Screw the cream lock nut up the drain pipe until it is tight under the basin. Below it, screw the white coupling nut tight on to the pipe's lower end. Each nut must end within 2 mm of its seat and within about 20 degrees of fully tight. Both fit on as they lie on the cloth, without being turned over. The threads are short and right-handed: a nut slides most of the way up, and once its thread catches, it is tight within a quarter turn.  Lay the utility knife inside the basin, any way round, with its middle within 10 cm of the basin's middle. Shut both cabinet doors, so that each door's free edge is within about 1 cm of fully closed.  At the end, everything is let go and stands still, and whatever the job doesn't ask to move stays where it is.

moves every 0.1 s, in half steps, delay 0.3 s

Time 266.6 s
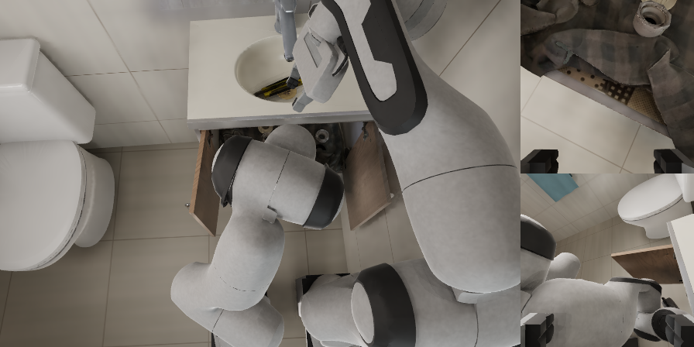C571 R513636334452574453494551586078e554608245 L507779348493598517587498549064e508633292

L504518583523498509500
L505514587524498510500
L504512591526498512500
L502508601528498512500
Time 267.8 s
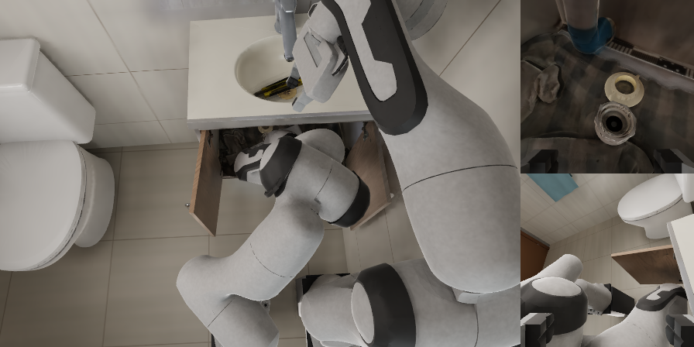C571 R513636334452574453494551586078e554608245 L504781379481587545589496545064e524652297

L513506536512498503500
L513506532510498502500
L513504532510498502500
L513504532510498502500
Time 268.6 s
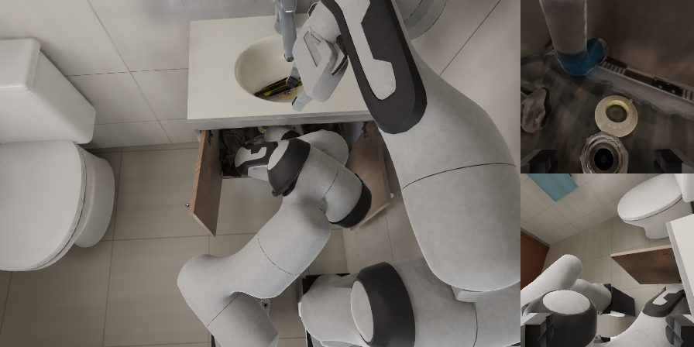C571 R513636335452574453494551586078e554608246 L503781387478583552590496544064e527658299

L514504511
L514504511
L512504509
L509504506
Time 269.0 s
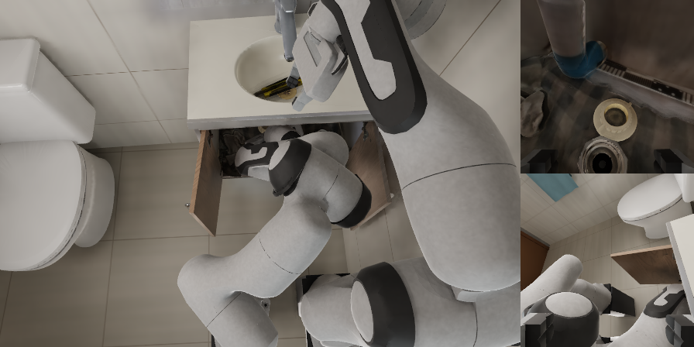C571 R513636335452574453494551586078e554608246 L503781388478582553589495545064e528659299

L503504503
hold
hold
hold
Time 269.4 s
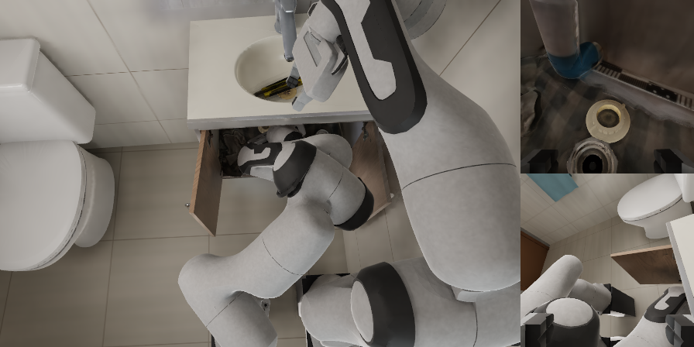C571 R513636335452574453494551586078e554608246 L505781389478581555589494545064e530660298

hold
hold
hold
L496504507500504502505
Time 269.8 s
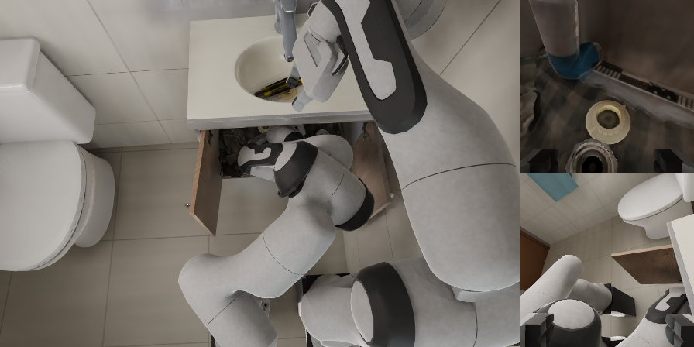C571 R513636334452574452494551586078e554608246 L505782389477580555589494546064e530661298

L492510519501506504505
L485522538504512509500
L478534552506516512500
L481532547506516512500
L481538547506516510500
L485538542506516510500
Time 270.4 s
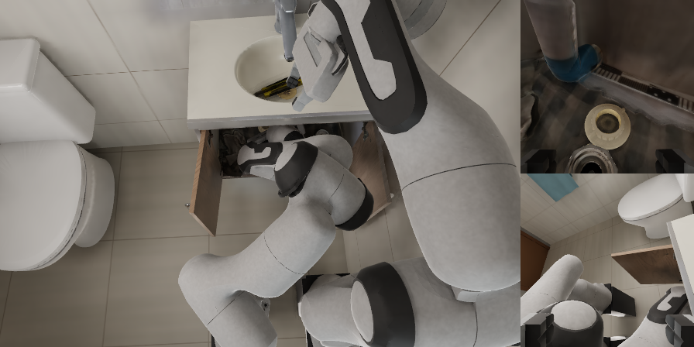C571 R513636335452574452494551586078e554608246 L504783392476579556590496544067e530664299

L489536541505516507500
L490530535505514507500
L491526531503512505500
L494522527503510505500
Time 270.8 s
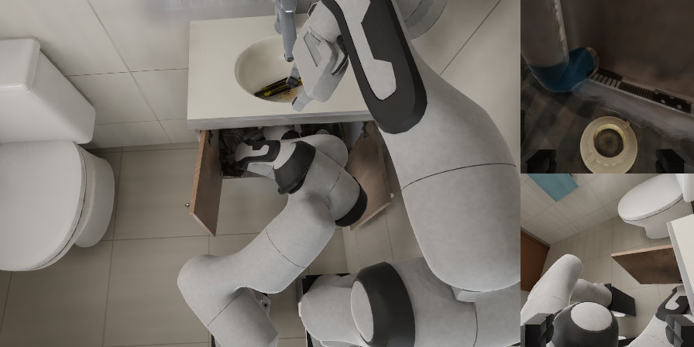C571 R513636335452574452494551586078e554608246 L501787396476578558591498541067e530670302

L495520523503510503500
L495518521503510503500
L494514517502510502500
L494514517502508502500
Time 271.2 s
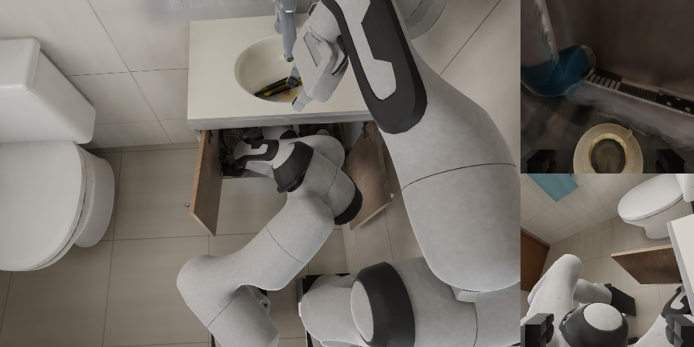C571 R513636335452574452494551586078e554608246 L500791400475577559592499539067e529676304

L494514517502508502500
L495510513502508502500
L495508511502508502500
L496506509502508502500
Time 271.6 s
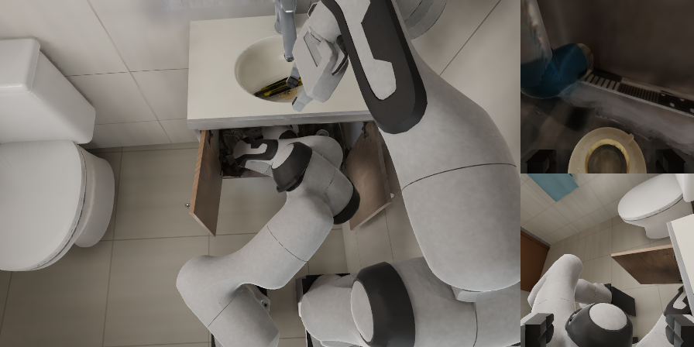C571 R513636335452574452494551586078e554608246 L500793401475576560592499539067e529678305

L496502507502508502500
L496502507502508500500
L496500507502508500500
L497502505
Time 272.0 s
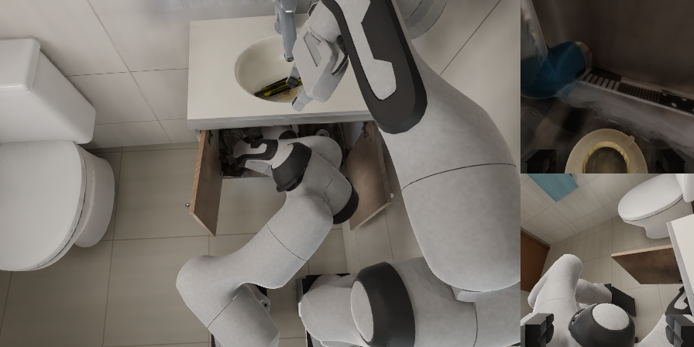C571 R513636335452574452494551586078e554608246 L500794402475576560592500538067e528679305

L499502504
L504504501
L506502499
L505502497
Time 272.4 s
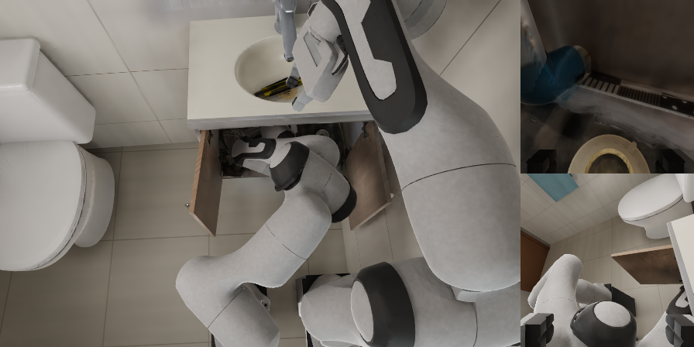C571 R513636335452574452494551586078e554608246 L499794403476575562593500536067e527680306

hold
hold
hold
hold
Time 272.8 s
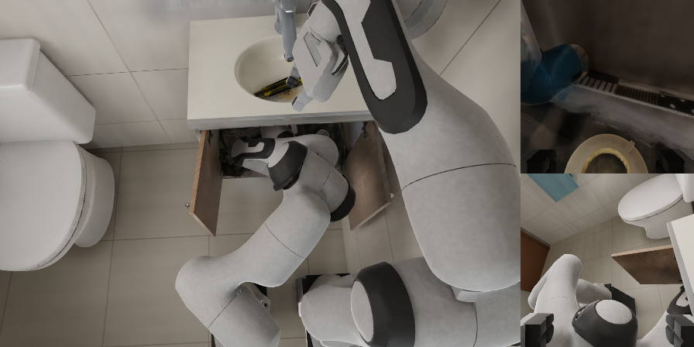C571 R513636335452574452494551586078e554608246 L500794403477575562594500535067e527680307

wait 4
L500498498498500500495
L500498498498500500495
L500498498498500500495
L500498500498498500490
L500498500500498500490
L500498500500498500490
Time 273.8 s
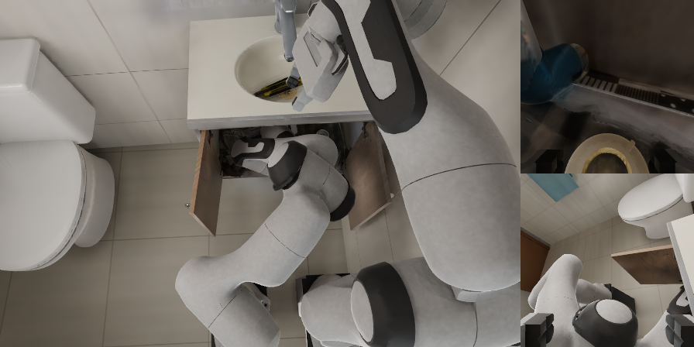C571 R513636335452574452494551586078e554608246 L499794403477575562594500535058e527680307

L500498500500498500490
L500498500500498500490
L500498500500498500490
L500498500500498500495
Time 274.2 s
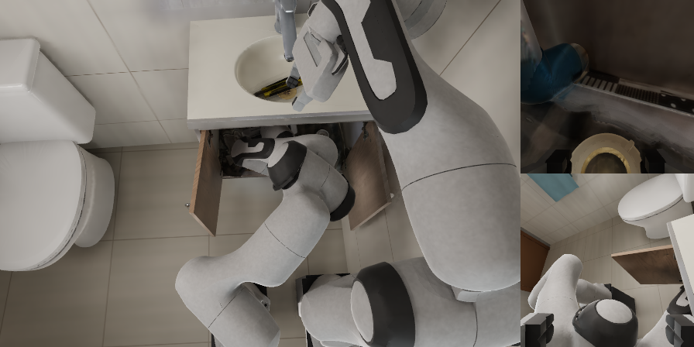C571 R513636335452574452494551586078e554608246 L499794403477575562594500535043e527680307

L500498500500498500495
L500490510500498500495
L498482520500498502505
L498456516
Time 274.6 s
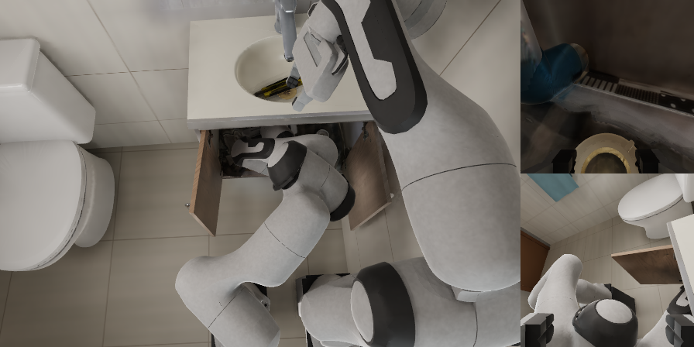C571 R513636335452574452494551586078e554608246 L499794403478575562594500535039e527679307

L498434508502500502500
L505420485509500506500
L511416459512500509500
L511440453510500508500
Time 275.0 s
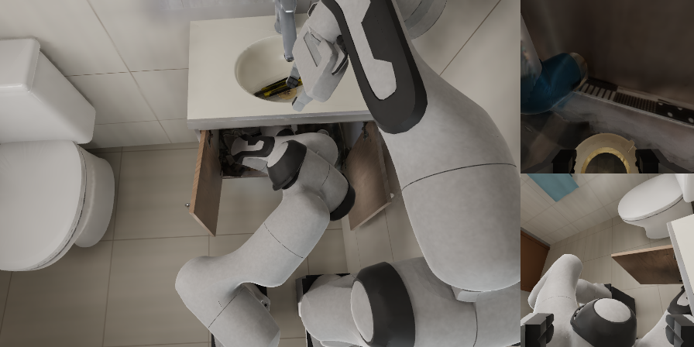C571 R513636335452574452494551586078e554608246 L499790406478574563594498535039e527677306

L509466459509500506500
L500484471505500505500
L491492486
L489492493
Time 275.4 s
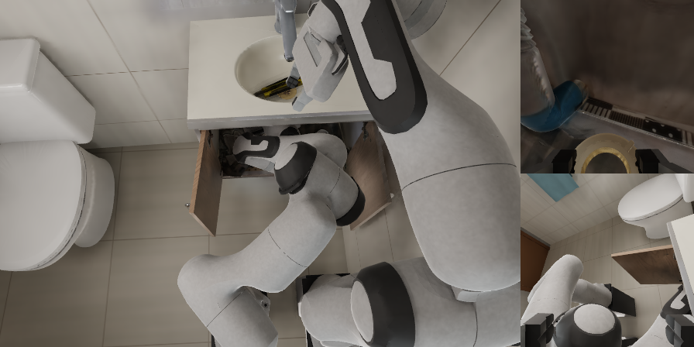C571 R513636335452574452494551586078e554608246 L502780402476571566594499535039e531672302

L491490496
L497492495
L501496496
L503500497
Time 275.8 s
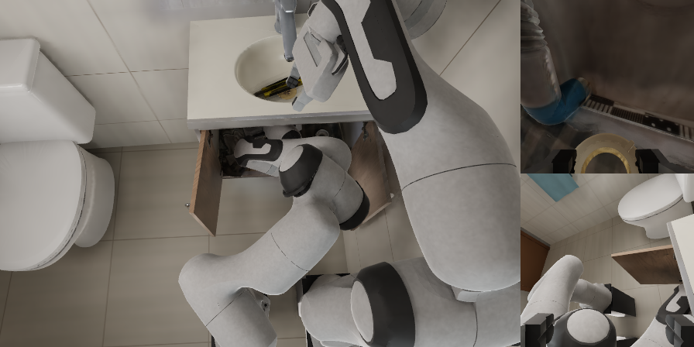C571 R513636335452574452494551586078e554608246 L501780401475571566593500536039e532671300

hold
hold
hold
hold
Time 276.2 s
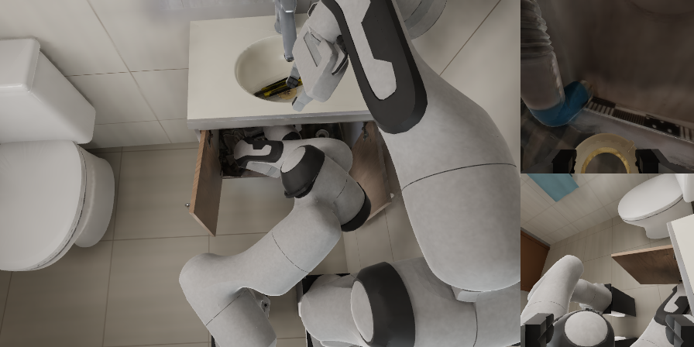C571 R513636335452574452494551586078e554608246 L501779400475570567593500535039e533671300

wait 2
L499502477495498497500
L498500454489496495500
L498498426481492492500
L505492405476490488500
L508486391470490487500
L510484412474492488500
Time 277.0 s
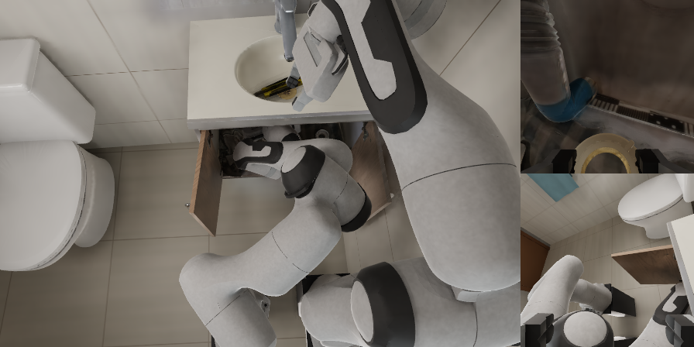C571 R513636335452574452494551586078e554608246 L500780398474571566593501536039e533670299

L510482410472492488500
L509484406470492487500
L510486394466490486500
L511486414472494488500
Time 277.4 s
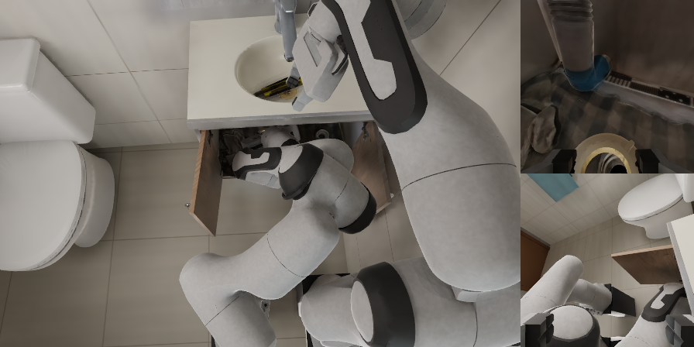C571 R513636335452574452494551586078e554608246 L499779385474578557591501541039e532660296

L511480412472494488500
L512476408471494485500
L513474396467492482500
L514476417473494484500
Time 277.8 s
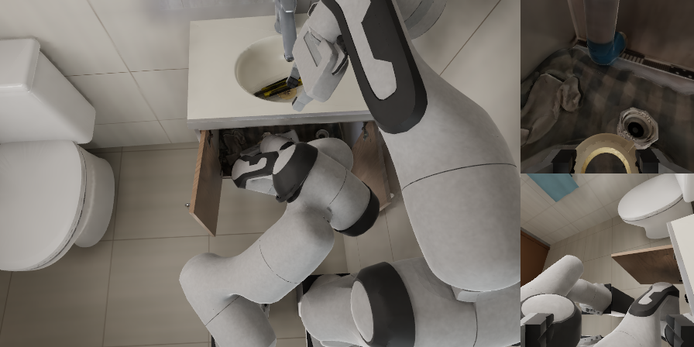C571 R513636335452574452494551586078e554608246 L499778373474584547589502545039e529651293

L516466418473496482500
L516458418472496477500
L518450410471496475500
L516454430476498478500
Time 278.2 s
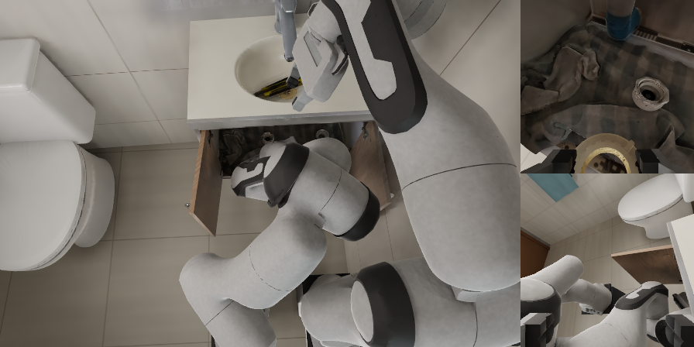C571 R513636335452574452494551586078e554608246 L499776361477590537587502549039e524642289

L522430421476498472500
L529410408471496465500
L536384402471496455500
L540358402473498449500
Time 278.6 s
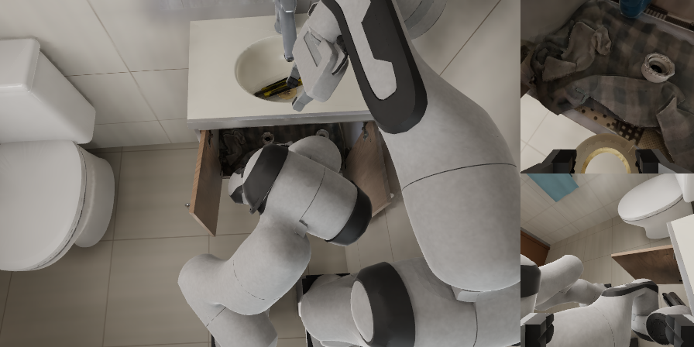C571 R513636335452574452494551586078e554608246 L500773351483594528586501551039e516632285

L528378430483500459500
L524368438486500460500
L529364437487500458500
L535352434486498452500
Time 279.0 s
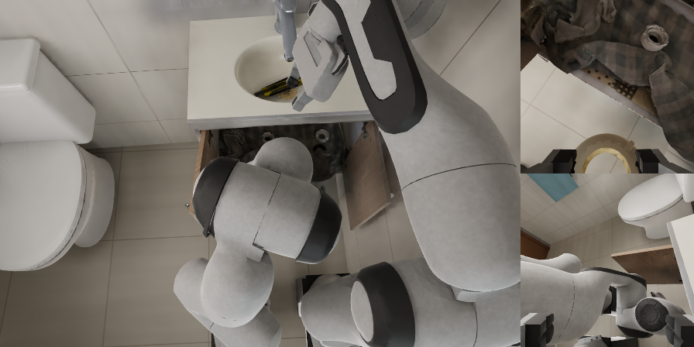C571 R513636335452574452494551586078e554608246 L505761339500599515583492555039e499619275

L535338434487496448500
L528328441491492447500
L519324443493488447500
L507322450497484448500
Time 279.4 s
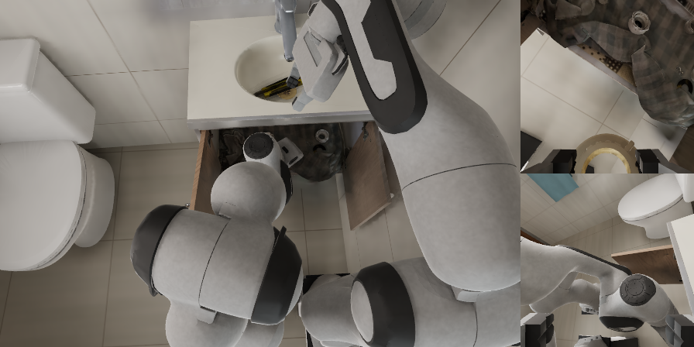C571 R513636335452574452494551586078e554608246 L509744332519598507579480558039e484610255

L502324455499480451500
L496326464500474453500e442560311
L490328471502470455500e459568327
L482330480503468458500
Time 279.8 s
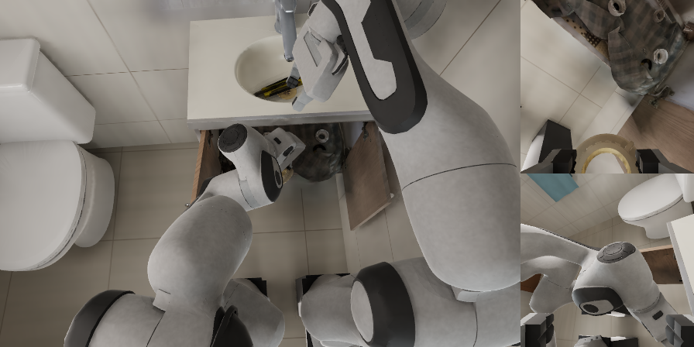C571 R513636335452574452494551586078e554608246 L513721326542590506569464563039e470610229

L478332487505466460500
L474332496506462462500
L471332502506462462500
L468332505506462464500
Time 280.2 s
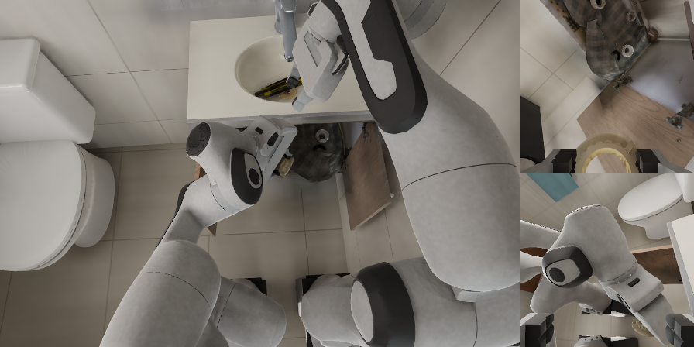C571 R513636335452574452494551586078e554608246 L512697325560578515549449571039e462618207

L466332507504462464500e521550425
L468350505503466468500e526540440
L470368504502470472500
L480396500500476480500
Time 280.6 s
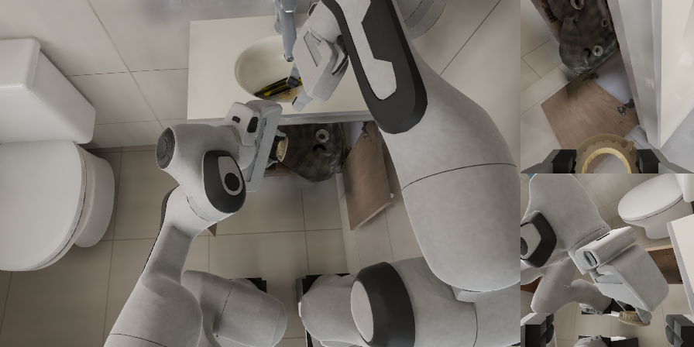C571 R513636335452574452494551586078e554608246 L509674327569564532523438575039e460626194

L484416498499482485500
L490440498498486491500
L492454498497490493500
L495470497497494497500
